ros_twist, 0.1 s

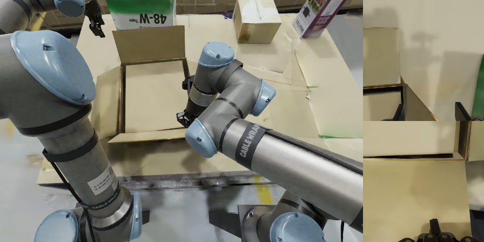R 327 -40 297, -19 15 -97, 12 -98 -17, 0. L 776 353 358, 24 3 -97, 96 13 24, 64. Camera 64 -4 900, 44 0 -90, 1 -100 1

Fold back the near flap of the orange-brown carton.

right_twist: {linear: {x: -0.043, y: 0.001, z: -0.028}, angular: {x: -0.02, y: -0.02, z: -0.02}}
right_gripper: {position: 0.000}
left_twist: {linear: {x: 0.002, y: -0.028, z: 0.002}, angular: {x: 0.00, y: 0.00, z: 0.00}}
left_gripper: {position: 0.064}
